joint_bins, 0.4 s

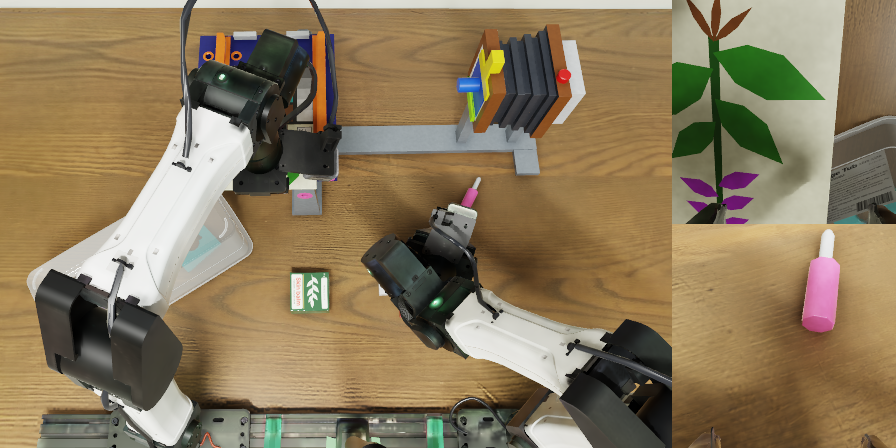R joints 45 86 32 -10 48 50, 286 -144 64, 72 -32 -61, -35 -93 8, 41. L joints -23 103 97 -75 -3 67, 344 123 183, 17 1 -99, -99 -2 -17, 40. Camera 22 31 890, 33 -1 -94, 0 -100 1

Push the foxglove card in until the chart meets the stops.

118 140 126 147 127 124 111 128 128 128 128 128 128 107
